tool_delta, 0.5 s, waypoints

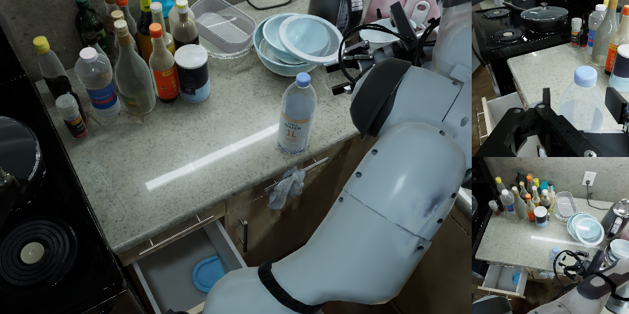R 209 768 711, -94 33 -10, -9 4 100, 62. Camera 1030, 0 83 55, 100 0 0

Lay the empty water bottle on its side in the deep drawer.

R506519504498503497499
